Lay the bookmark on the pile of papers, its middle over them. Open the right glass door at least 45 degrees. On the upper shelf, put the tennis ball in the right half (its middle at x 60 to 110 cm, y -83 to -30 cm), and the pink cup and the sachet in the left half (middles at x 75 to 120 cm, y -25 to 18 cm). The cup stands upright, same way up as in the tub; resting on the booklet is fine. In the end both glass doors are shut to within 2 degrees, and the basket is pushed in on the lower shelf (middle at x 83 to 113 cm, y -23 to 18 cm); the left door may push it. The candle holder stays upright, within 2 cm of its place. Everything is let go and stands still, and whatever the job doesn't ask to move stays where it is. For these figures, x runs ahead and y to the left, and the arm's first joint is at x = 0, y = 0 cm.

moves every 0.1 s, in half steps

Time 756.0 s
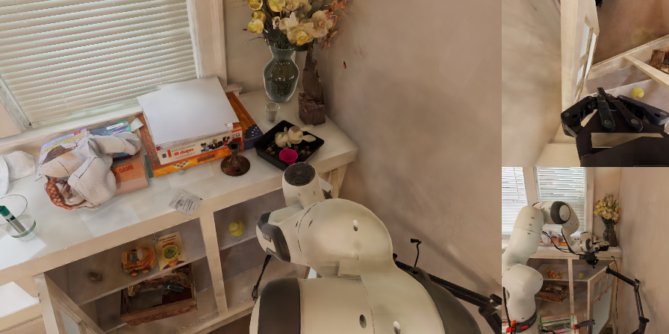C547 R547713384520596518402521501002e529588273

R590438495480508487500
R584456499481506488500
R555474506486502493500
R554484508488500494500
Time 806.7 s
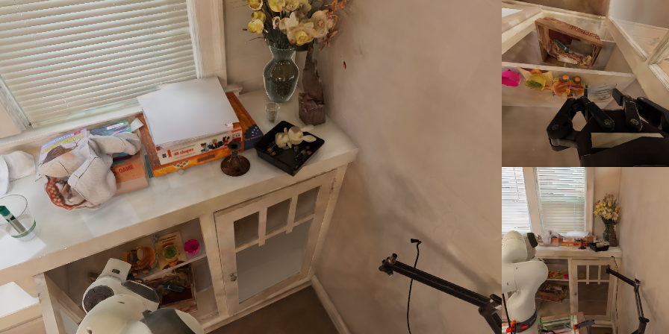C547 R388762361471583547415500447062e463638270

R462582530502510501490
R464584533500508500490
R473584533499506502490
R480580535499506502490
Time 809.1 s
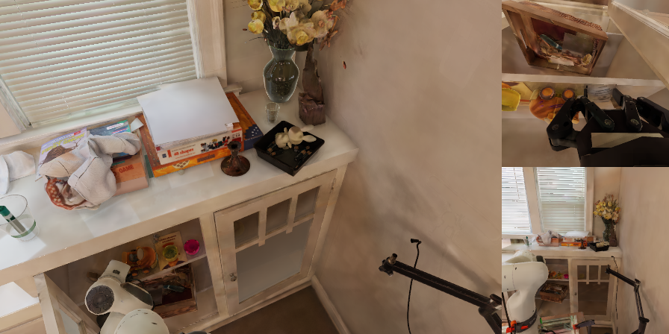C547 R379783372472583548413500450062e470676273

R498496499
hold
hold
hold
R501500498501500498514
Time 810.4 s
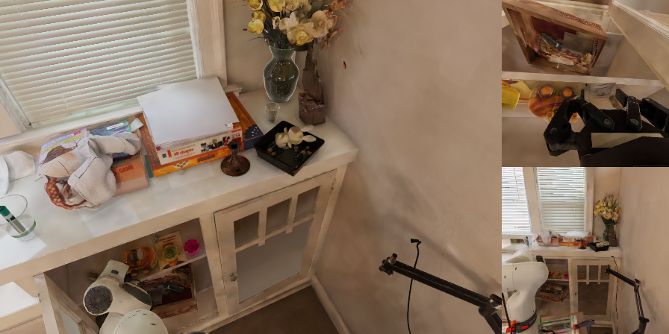C547 R379783372472583549414501449073e470676273

hold
hold
R502490496
R502478496
R505464491
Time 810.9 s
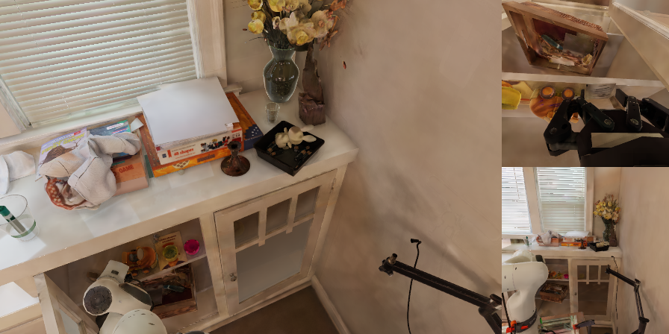C547 R379783371473583549413501450073e469674273

R506452489
R512442477
R519436467
R532428451496496500500
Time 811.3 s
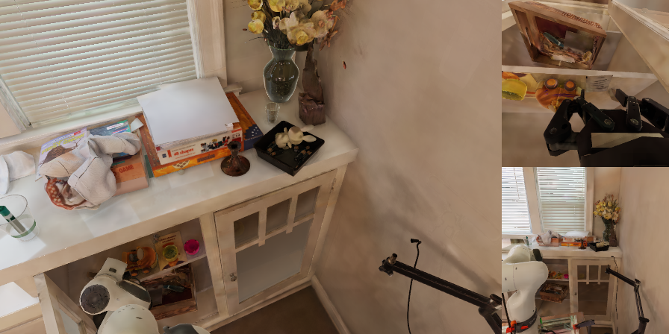C547 R380776370472582550413501450073e466663273

R546422438492494498500
R560414423489492494500
R571406413488490494500
R574402401486488493500
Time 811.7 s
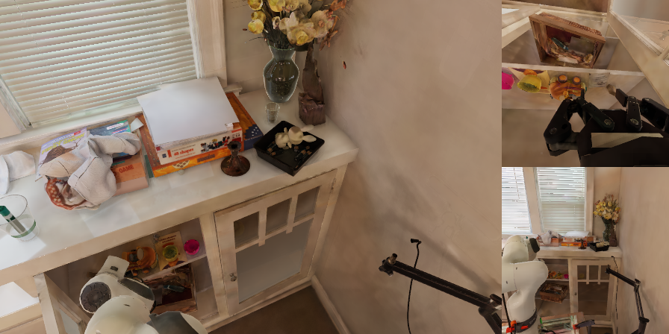C547 R387765365473584547414501449073e464644272

R576398393486486493500
R554424409487486495500
R533450429490488497500
R513472450494488499500
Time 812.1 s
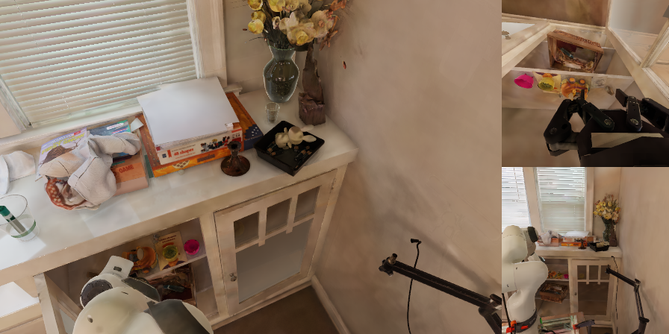C547 R395755356476587542414501448073e466626270

R499488468497488501500
R491494479499490502500
R487492486501490503500
R486492493501492503500
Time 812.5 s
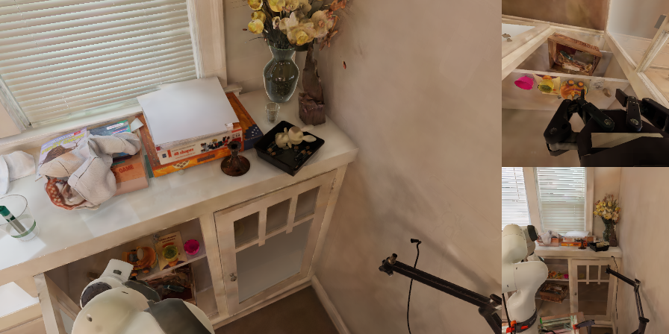C547 R396755352475588540416501446073e467623269

R491492500501494503500
R496494503
R500496504
hold
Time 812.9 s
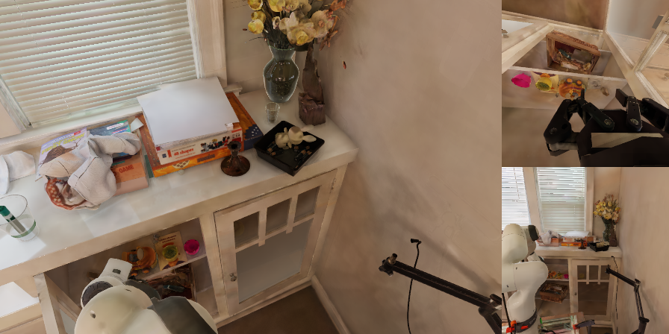C547 R395754352473587540417500444073e468623270

hold
hold
hold
hold
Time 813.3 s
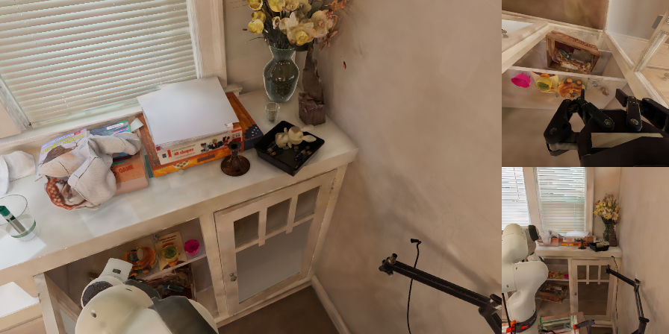C547 R395754352473588540417500444073e468622270

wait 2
R505494494
R512486486498500499500
R527462465494498495488
R542440445490496493488
R555414421487494491479
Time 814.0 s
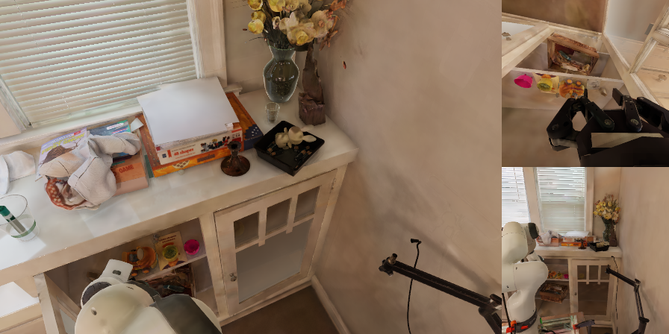C547 R397750348473588538418499442061e470617268

R568400400484492487488
R573392382482494484481
R570392370481496481490
R563394362481496481483
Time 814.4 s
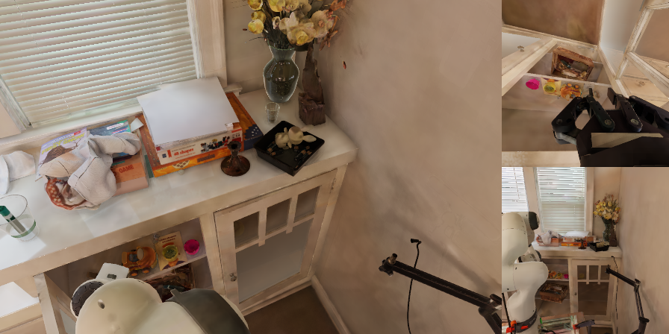C547 R403736333476592530420499440040e480599263

R558398359482498482491
R555402360482498484483
R554404361483500484491
R553406365483502484484
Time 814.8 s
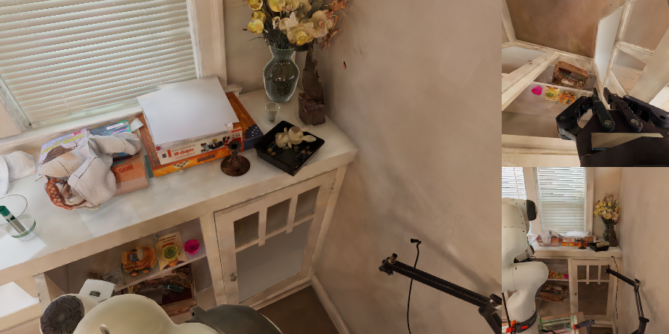C547 R408722311482596522422500437021e491584252

R552404367483504484491
R542416382484504487485
R531426399485502490491
R522436410485502490494
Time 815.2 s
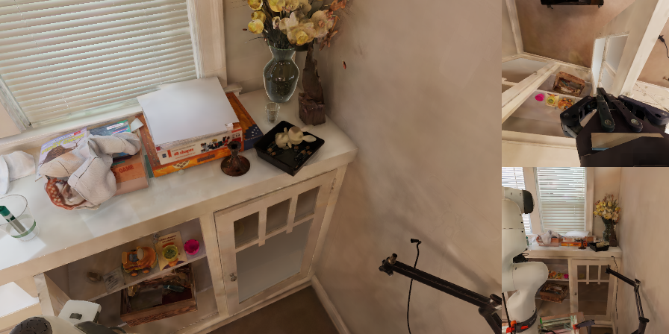C547 R413710293489598515423501436005e501575241

R500454419485502490500
R478466421485500490500
R460476421483498489500
R443486423483498489490
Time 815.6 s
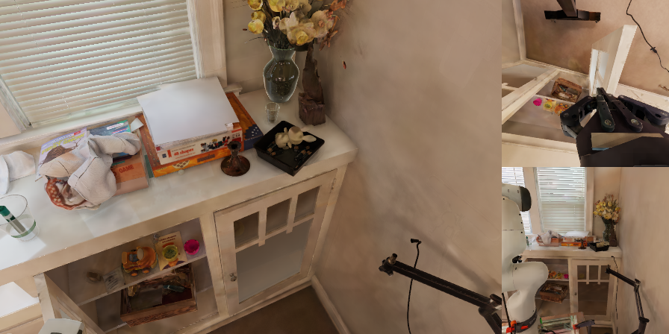C547 R412706280494599510425502434004e504573235

R428490426482498491495
R417496430482498491500
R428502451484502492500
R440534464485504494500
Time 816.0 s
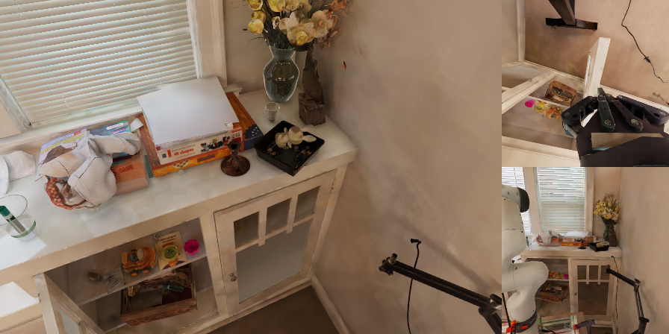C547 R405705270498600505428502430000e500574235

R450564474487506495500
R457576478488508496500
R467578490492508498500e435536534
R476574503496506500500e444534529
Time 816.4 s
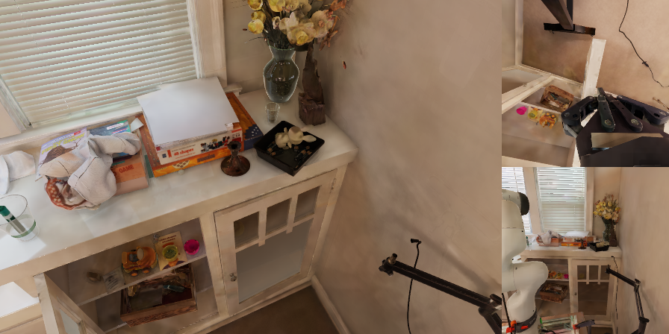C547 R404714266500600501429501430000e495577239

R490552519
R505534530499504502500
R515520540499502502500
R527510543499498502500
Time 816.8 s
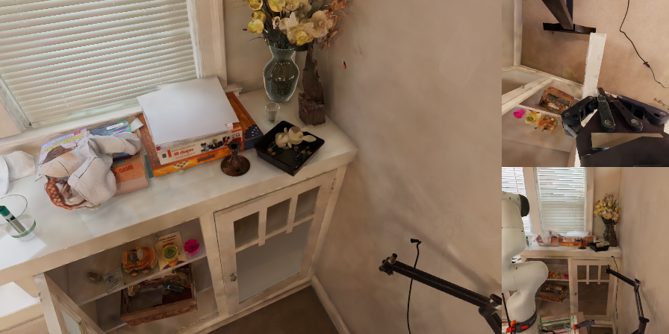C547 R406719269501600500429501430000e492579241

R542506549499496502500
R554502556499494502500
R566498564501494503500
R570494568500494504500
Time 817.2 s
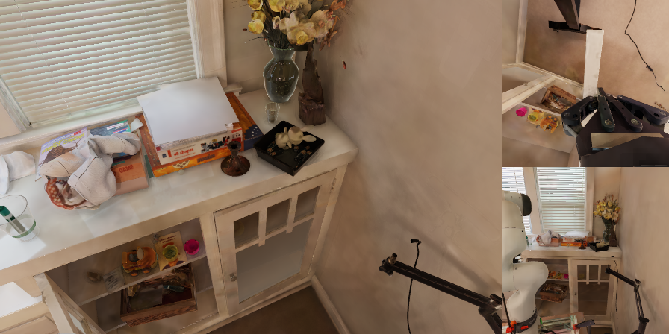C547 R414721276501600500433501426000e495578242

R565494566
R563492565502500505500
R559492565503504508500
R557492568503506508500
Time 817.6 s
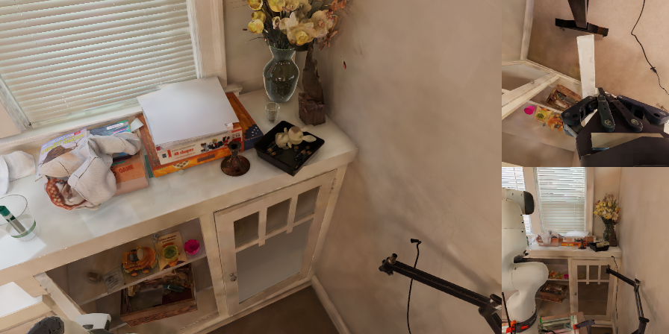C547 R425721286501600502434502425000e500577243

R540492553503506508500
R538492556502508510500
R540492562505510512500
R546492572507512513500
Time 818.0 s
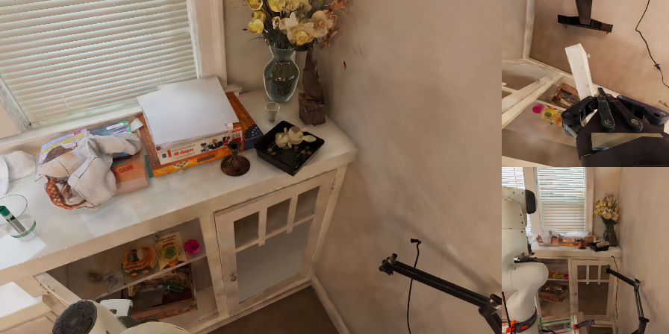C547 R433721295498600504433502426000e503576244

R536492561505512512500
R535492566507514513500
R536492573509516514500
R541494582510518515500
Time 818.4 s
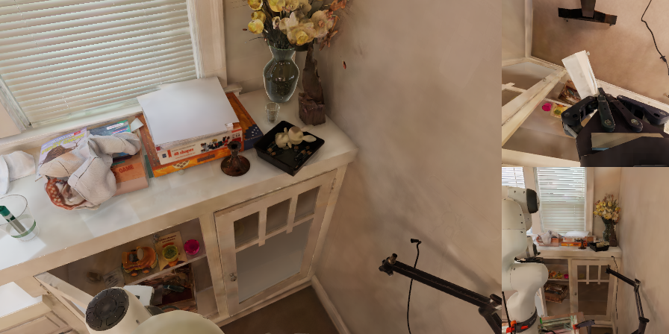C547 R439721304493599509429501429000e505575245

R534494570508516511500
R535496575510516512500
R533496583513518514500
R535498593514520516500
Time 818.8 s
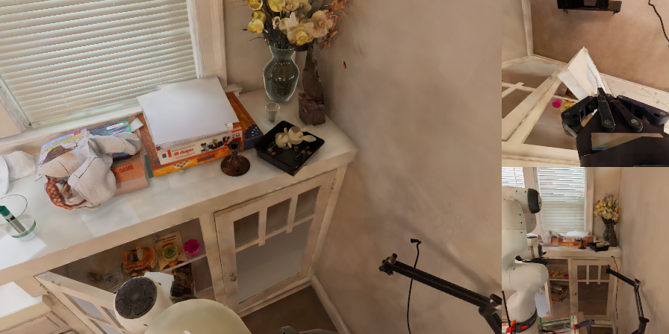C547 R446720314489598515424501435000e507575247

R527502577511516513500
R524506583512516511500
R522508591516516513500
R523510602518518514500
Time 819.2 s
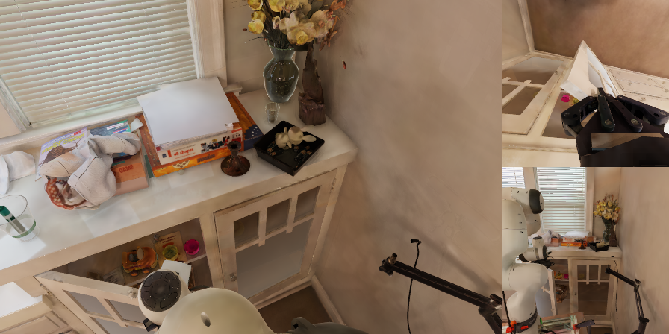C547 R450720324484596523420501440000e508576249

R520512587514514512500
R518514595514514512500
R515512605519514512500
R515512618520516513500
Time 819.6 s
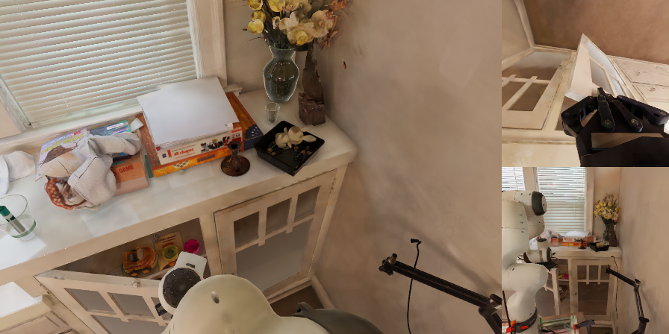C547 R455720334480593531416500445000e507579254

R510512602517514511500
R507514607518514509500
R503514615519514510500
R502516625521514511500
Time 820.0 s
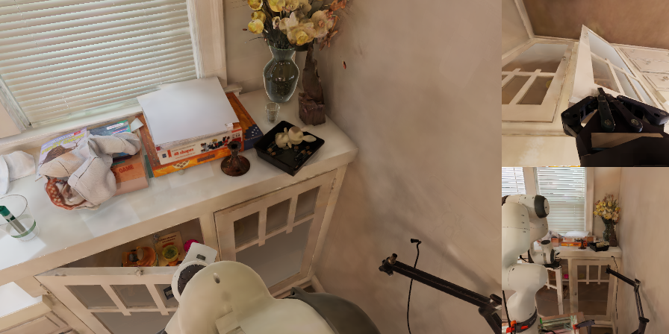C547 R457720346477588541414500450000e505582260

R499518606518512509500
R497520609517514511500
R496520615517514511500
R496518615517514511500
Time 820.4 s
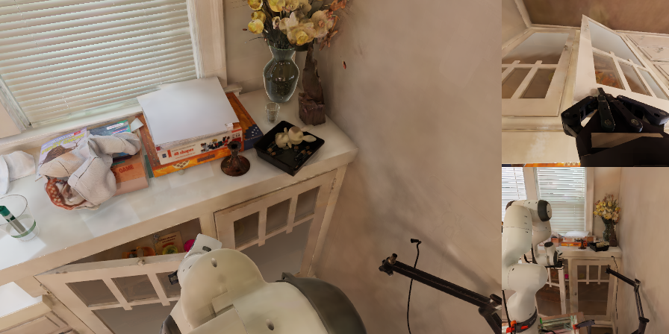C547 R457721358474584548412501453000e503588267

R491520621518514509500
R489520621516514508500
R487518602512512506500
R487518595510510507500
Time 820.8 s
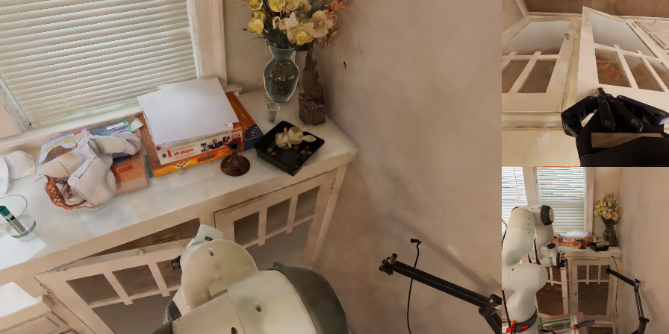C547 R456722369473580554411501455000e501593272

R486516587508510506500
R488514575506508505500
R486512570504508505500
R485512562504508505500
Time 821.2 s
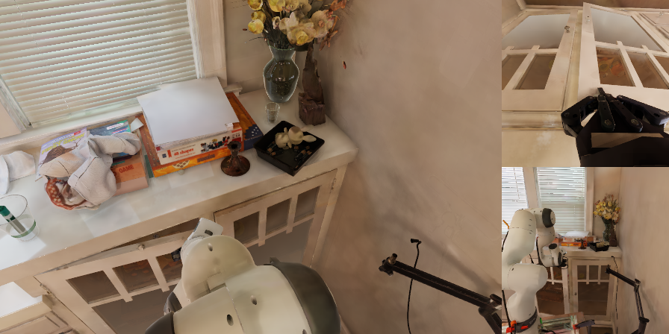C547 R455723376473578557410501456000e500597276

R485510558503506504500
R486510556503506504500
R486510553503506504500
R487510550501506503500
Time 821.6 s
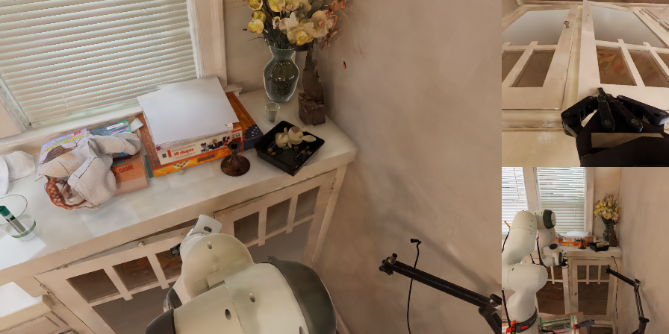C547 R454723379473577558410501456000e499599277

R487512550501506503500
R487512550499506502500
R488512548499506502500
R489512542498506504500
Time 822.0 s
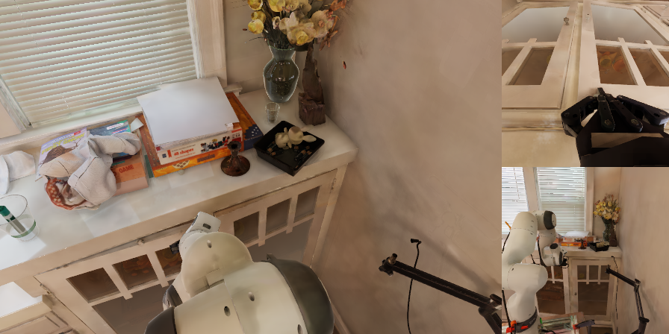C547 R453723382473577558410501456000e499600278

R492512537498506504500
R494512533499506502500
R493512530
R494512529
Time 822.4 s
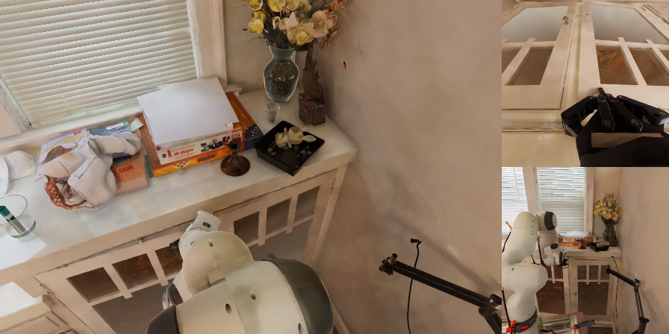C547 R452724383473577558410501457000e499601279

R495508527
R497504523
R498502517
R500500513
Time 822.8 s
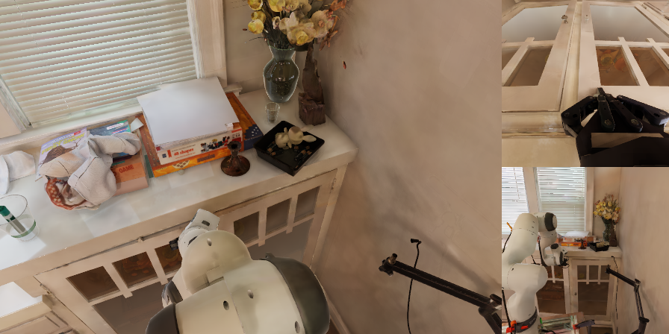C547 R452725385473577558409500458000e499602280

R502498510
R502496510
R502496510
R503492506
R504488505
R508476493
R513464484
R520444470
R526426455
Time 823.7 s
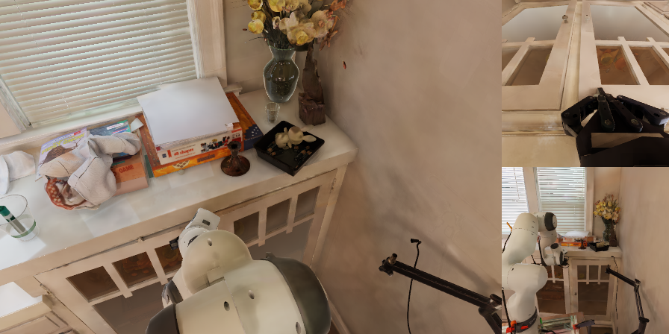C547 R452723385473577558409500458000e499601279

R536412435496502498514
R543408414493502496510
R557404392483500493533
R566400379476500490524
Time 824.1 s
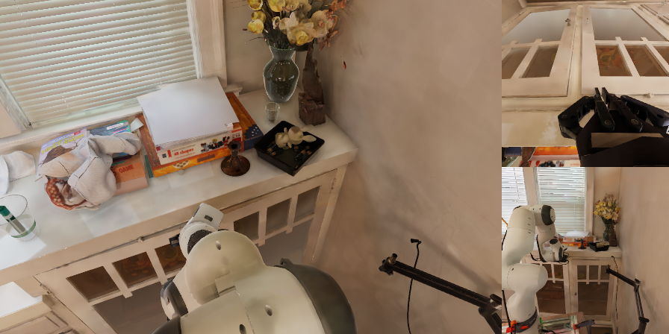C547 R456712379475579556409500459018e504591271

R555422395480500492540
R561416392481498490539
R564418382477498488530
R569412373473498486540
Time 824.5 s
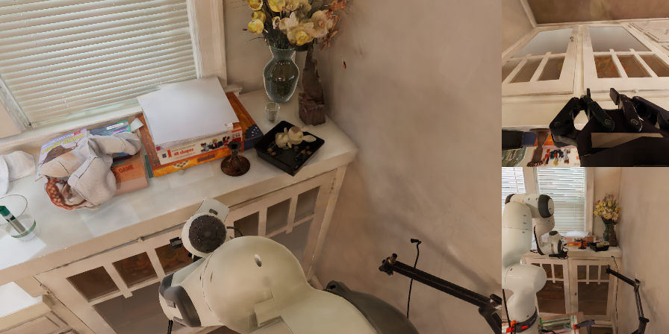C547 R463700369478585547408498461055e513580258

R579402370474496484537
R562424395482496486528
R543454418491496491519
R526484441497496494510
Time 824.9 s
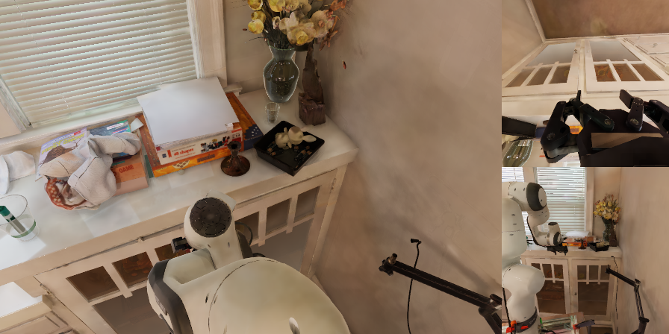C547 R469688359482590540408499461087e518572243

R520504458497496496500
R517510468
R516506474
R513500480
